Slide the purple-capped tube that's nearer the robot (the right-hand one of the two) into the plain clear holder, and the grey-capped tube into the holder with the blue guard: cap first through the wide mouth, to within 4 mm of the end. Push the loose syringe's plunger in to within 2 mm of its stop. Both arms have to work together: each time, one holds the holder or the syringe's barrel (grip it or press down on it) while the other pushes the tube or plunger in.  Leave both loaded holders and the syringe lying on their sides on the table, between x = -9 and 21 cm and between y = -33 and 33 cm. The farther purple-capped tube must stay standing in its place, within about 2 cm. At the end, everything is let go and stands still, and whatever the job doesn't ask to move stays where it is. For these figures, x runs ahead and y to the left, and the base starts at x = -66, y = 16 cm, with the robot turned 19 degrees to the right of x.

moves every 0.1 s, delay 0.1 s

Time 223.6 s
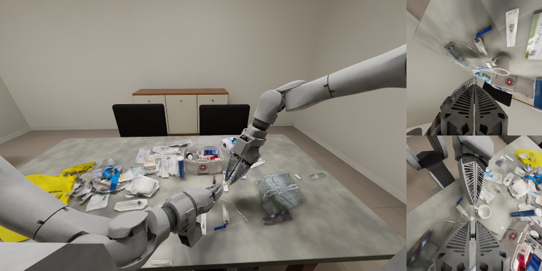C528 R526612366463592486428482567015e609506315 L518606357560534572421539547000e399535309 E500527

L504504507
L503504507
L503503506
L503502505
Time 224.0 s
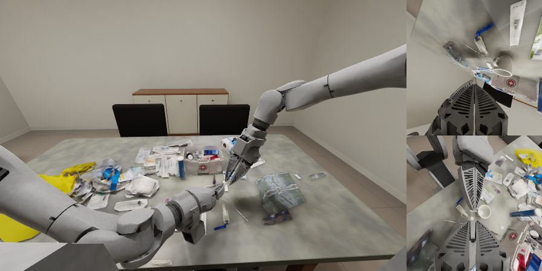C528 R526612366463592486428482567015e609506315 L521607360560534572421539547000e402536312 E500527

L503503505
L503503506
L502502505
R498499498 L500501503
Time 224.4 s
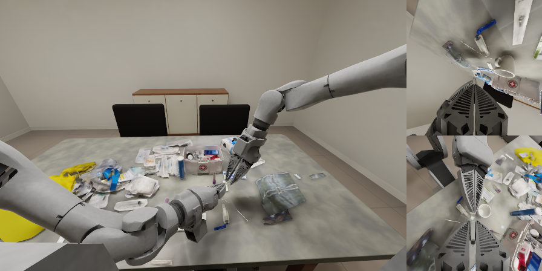C528 R526612367464592487429482568015e609506315 L522608361560534572421539547000e403536313 E500527

R497499498 L499501503
R496499497 L499501503
R496499497 L499501502
R496499497 L499500502
R496499497 L499500502
R496499497 L499500502
R496499497 L499501502
R496499497 L499501502
R496499497 L499500502
R496499497 L499500502
R496499497 L499500502
R496499497 L499501502
R501504498502492499490 L489497497
R505509499505485496490 L478493492
R510513502507482494490 L470490503
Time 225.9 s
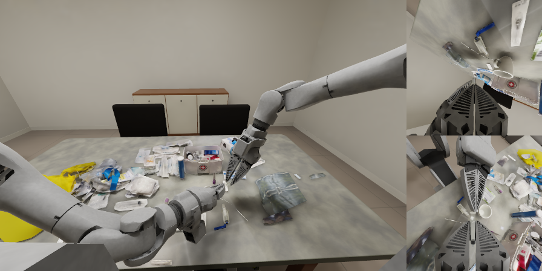C528 R527613366466593486424481562015e609507316 L520608359560535572421540547000e401535311 E500527

R510513503506483494490 L467490516
R506509503504488497490 L474493518
R505508503504489497490 L476495521
R508510504505486496490 L473499524
